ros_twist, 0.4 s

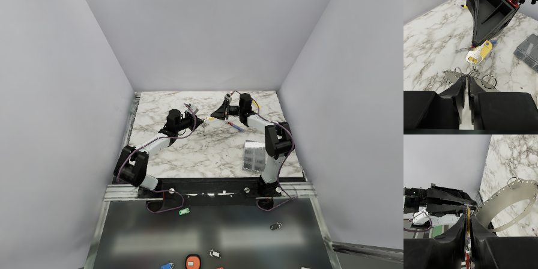R 390 -24 206, 18 97 -13, 14 -16 -98, 3. L 358 46 193, 55 -81 -20, -81 -58 11, 3. Camera -169 50 952, 50 -1 -87, -1 -100 0

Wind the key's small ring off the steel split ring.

right_twist: {linear: {x: 0.001, y: -0.002, z: -0.001}, angular: {x: 0.07, y: -0.03, z: 0.00}}
right_gripper: {position: 0.000}
left_twist: {linear: {x: 0.001, y: 0.000, z: -0.002}, angular: {x: -0.25, y: 0.12, z: 0.03}}
left_gripper: {position: 0.000}
